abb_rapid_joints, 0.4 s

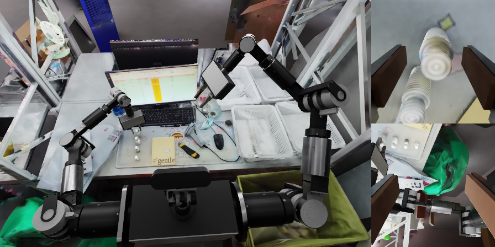R joints 28 79 9 -57 136 94 132, 437 -96 500, -18 56 -81, -95 -31 -1, 50. L joints 8 77 -15 -63 103 -99 110, 567 276 72, 0 1 -100, 37 -93 -1, 43. Camera -129 -1 1172, 56 -3 -83, -6 -100 0
T_ROB_R: MoveAbsJ [27.7,78.6,9.5,-57.5,135.8,93.5,131.9], vmax, fine, tool0;
T_ROB_R: g_MoveTo 50.3;
T_ROB_L: MoveAbsJ [7.6,76.7,-15.0,-63.4,102.8,-98.6,110.0], vmax, fine, tool0;
T_ROB_L: g_MoveTo 43.5;

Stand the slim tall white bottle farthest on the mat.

T_ROB_R: g_MoveTo 50.5;
T_ROB_L: MoveAbsJ [0.6,77.0,-17.9,-64.6,98.7,-105.7,107.8], vmax, fine, tool0;
T_ROB_L: g_MoveTo 42.7;
